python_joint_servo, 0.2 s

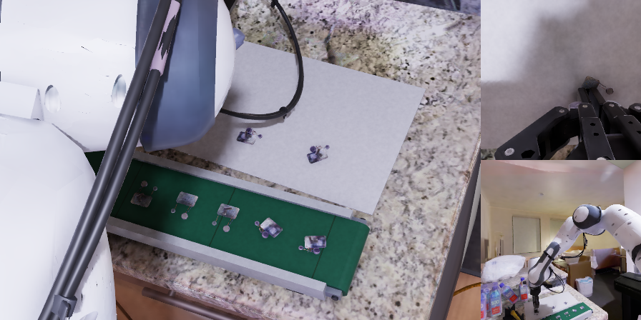R joints -9 40 17 -108 -19 145 -49, 619 91 18, 0 0 -100, -94 35 0, 8. Camera 9 -204 863, 51 19 -84, 10 -98 -16
arm.servo_j([-0.150, 0.696, 0.301, -1.888, -0.329, 2.528, -0.856])
arm.gripper.move(0.008)

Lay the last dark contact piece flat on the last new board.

arm.servo_j([-0.150, 0.695, 0.301, -1.888, -0.329, 2.528, -0.860])
arm.gripper.move(0.000)
